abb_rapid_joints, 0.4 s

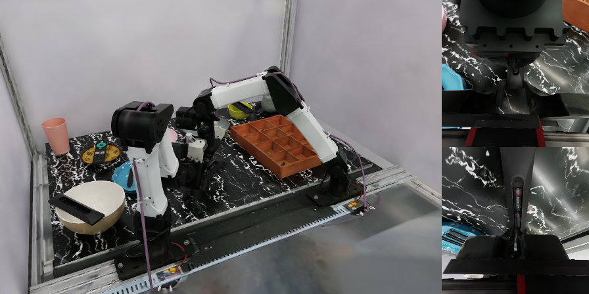R joints 50 131 109 -68 6 100, 276 48 39, 9 -8 -99, -77 -64 -2, 2. L joints -37 88 14 46 12 6, 245 79 23, 56 -69 -46, -77 -64 1, 43. Camera -633 421 705, 78 -37 -51, -44 -90 0
T_ROB_R: MoveAbsJ [50.0,130.9,108.7,-68.0,6.5,100.1], vmax, fine, tool0;
T_ROB_R: g_MoveTo 1.6;
T_ROB_L: MoveAbsJ [-37.4,87.9,13.8,46.0,11.7,5.6], vmax, fine, tool0;
T_ROB_L: g_MoveTo 43.0;

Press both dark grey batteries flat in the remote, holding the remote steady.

T_ROB_R: MoveAbsJ [49.5,132.7,106.1,-66.8,6.4,100.0], vmax, fine, tool0;
T_ROB_R: g_MoveTo 1.4;
T_ROB_L: g_MoveTo 30.4;
